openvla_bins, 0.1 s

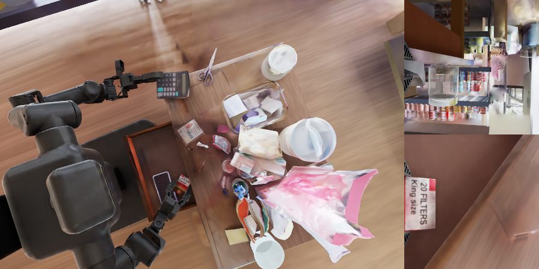R -95 244 1234, 33 -54 77, 87 49 -2, 58. L -187 -268 1180, 98 -19 0, -1 -4 -100, 18. Camera 1177, 0 -4 -100

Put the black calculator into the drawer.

130 126 129 129 129 128 109 128 128 128 128 128 128 1
